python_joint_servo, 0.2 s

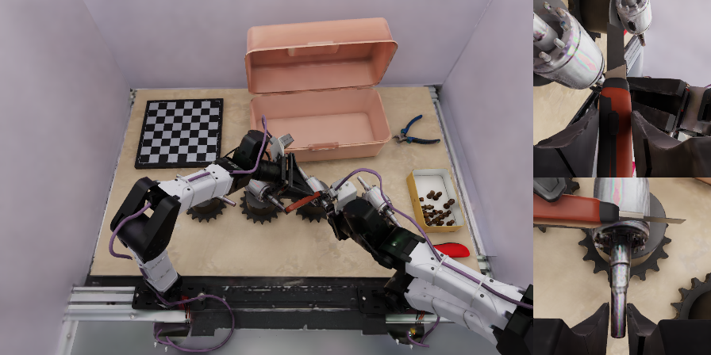R joints 48 47 25 -17 14 9, 199 -141 96, 68 39 -62, 51 -86 2, 16. L joints -37 100 62 2 46 -58, 248 -64 155, 0 -91 -42, -5 -41 91, 31. Camera -145 12 977, 47 3 -88, 2 -100 -3
right.servo_j([0.837, 0.819, 0.438, -0.295, 0.245, 0.155])
right.gripper.move(0.016)
left.servo_j([-0.649, 1.745, 1.075, 0.027, 0.802, -1.017])
left.gripper.move(0.031)

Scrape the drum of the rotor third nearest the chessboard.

right.gripper.move(0.000)
left.servo_j([-0.713, 1.739, 1.080, -0.015, 0.789, -1.015])
left.gripper.move(0.000)
